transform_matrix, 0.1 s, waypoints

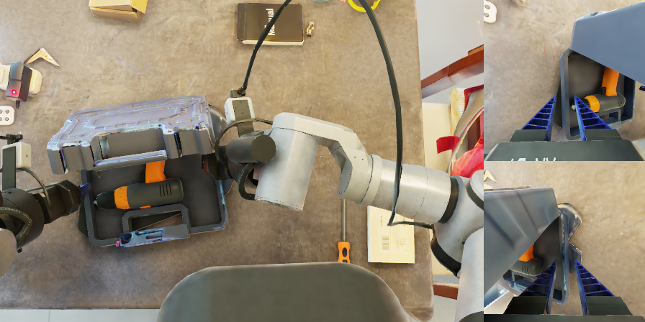R 318 23 65, 22 35 -91, 9 -94 -34, 37. L 285 290 63, 41 -26 -87, 11 -94 33, 40. Camera 162 -5 1007, 17 -1 -99, -5 -100 0
right matrix: 0.970 0.095 0.222 0.318 0.011 -0.936 0.352 0.023 0.241 -0.340 -0.909 0.065; gripper: 0.037
left matrix: 0.906 0.108 0.410 0.285 0.231 -0.936 -0.264 0.290 0.356 0.334 -0.873 0.063; gripper: 0.040

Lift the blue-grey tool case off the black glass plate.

right matrix: 0.972 0.089 0.219 0.323 0.010 -0.941 0.339 0.028 0.236 -0.327 -0.915 0.050
left matrix: 0.906 0.103 0.409 0.291 0.228 -0.936 -0.267 0.284 0.356 0.335 -0.872 0.051; gripper: 0.039
